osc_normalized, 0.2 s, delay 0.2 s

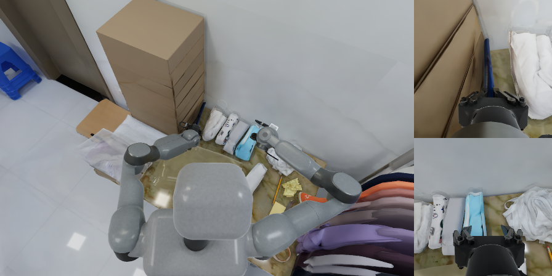R 563 -338 165, 44 -10 -89, -49 -86 -14, 77. L 740 32 32, 74 -6 -67, -30 -92 -26, 13. Camera -103 -16 1359, 50 -2 -87, 0 -100 2

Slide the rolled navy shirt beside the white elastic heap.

[0.029, 0.053, 0.043, -0.002, 0.006, -0.031, -0.72, -0.032, -0.001, 0.053, 0.000, 0.000, 0.000, 1.00]
